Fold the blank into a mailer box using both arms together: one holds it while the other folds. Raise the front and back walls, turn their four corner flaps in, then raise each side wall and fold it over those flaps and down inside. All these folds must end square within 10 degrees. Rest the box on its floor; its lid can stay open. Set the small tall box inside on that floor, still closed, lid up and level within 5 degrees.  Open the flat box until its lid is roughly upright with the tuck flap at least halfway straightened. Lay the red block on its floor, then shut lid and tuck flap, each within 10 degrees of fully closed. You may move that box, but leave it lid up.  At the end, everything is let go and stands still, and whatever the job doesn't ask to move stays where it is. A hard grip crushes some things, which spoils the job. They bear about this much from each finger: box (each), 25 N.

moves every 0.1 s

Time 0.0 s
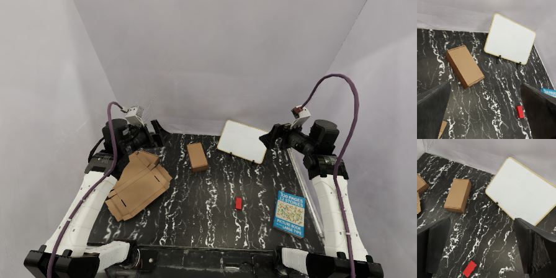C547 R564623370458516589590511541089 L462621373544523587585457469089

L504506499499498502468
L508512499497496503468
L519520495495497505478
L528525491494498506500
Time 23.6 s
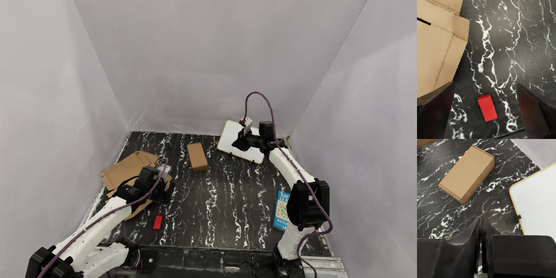C547 R536667395427533560564504576003 L460692341525579556593497463078

R472516514503486498500 L512494533507518495500
R472518513502485498500 L512494533507518495500
R468520515502484498500 L512493540507519495500
R473519509500486498500 L510495533506516496500
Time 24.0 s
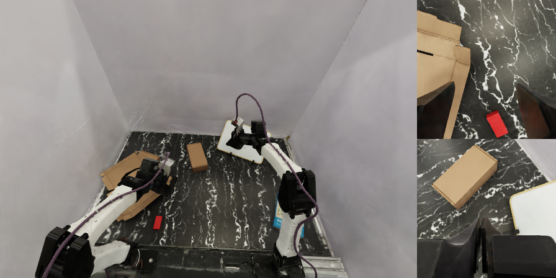C547 R529676402422535551555500583003 L463693351535577554586496450078

R473524506498486497500 L511495532506518496500
R472524506498485497500 L511495532506518495500
R469524511499484498500 L511495538506519495500
R473523505498486498500 L510497530505516495500
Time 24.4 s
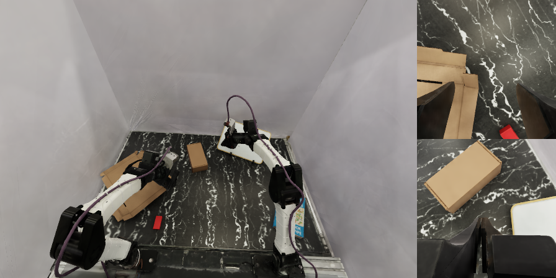C547 R523684408418539543546499589003 L465693360544575550579495439078

R473527503496486498500 L511496529505518495500
R472526504496486498500 L511496531506519495500
R469523510498485499500 L510496537506520494500
R471525508499486499500 L510499540505522494500
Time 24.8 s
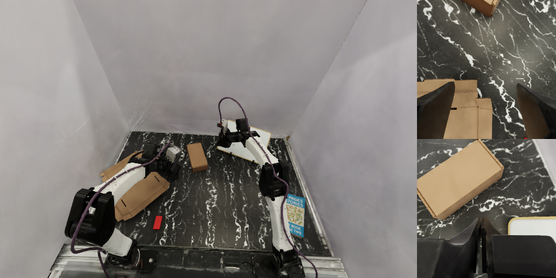C547 R517691415416541535538497593003 L468692370553572546569495428078

R474526503498487499500 L511499540505524493500
R480520498498489500500 L511498534504522494500
R485512494498492501500 L511499530503523494500
R489510488497494501500 L511501528501523494500
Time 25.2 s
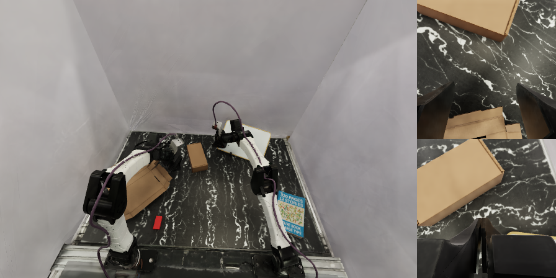C547 R513699419415543531532496595003 L470692382561568540557497418078

R491506486497495502500 L510502525500522493500
R490506488498495502500 L508504526500520493500
R489498490500495503500 L508505523500519494500
R488487495504495504500 L508503524501518494500
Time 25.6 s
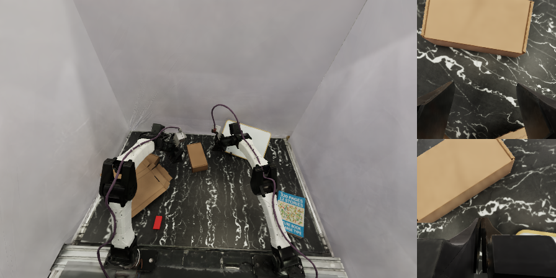C547 R513706416416546528532502595003 L472692395569565532542500409078

R488487495504495504500 L506503514500514494500
R489488494503495504500 L505509505498512494500
R489487494503495504500 L504513500497510494500
R489487493503495504500 L505514503497509494500
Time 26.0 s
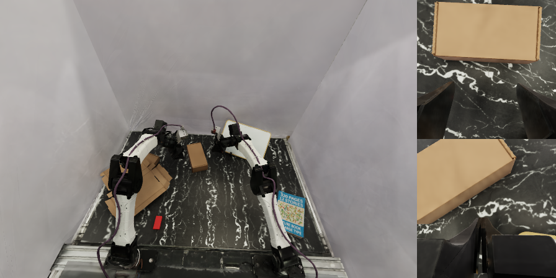C547 R512707416415546528532501595003 L474693401573563526532502405078

R490487493502496504500 L504514503497507495500
R489486492502496504500 L503512501497506495500
R489480494503496504500 L502507497497505495500
R489477495504496504500 L503506495497504495500
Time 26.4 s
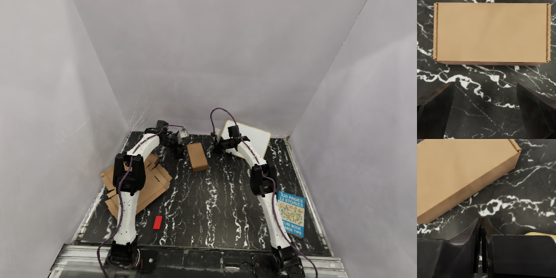C547 R512711415416546527531502595003 L475698404575562524528503404078

R490475495504496504500 L503507493497504495500
R490475495504496504500 L503509492496503495500
R490476495504496504500 L503512492496503495500
R491477494503496504500 L503513492496503495500
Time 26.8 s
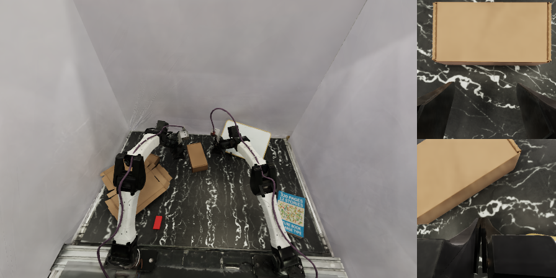C547 R512711415415546527531502595003 L475698404575562523528503404078

R491476494503496504500 L503512493496503495500
R491475494503496504500 L503511492496503495500
R490475494503496504500 L502510492496503495500
R490475494503496504500 L502508492497503495500
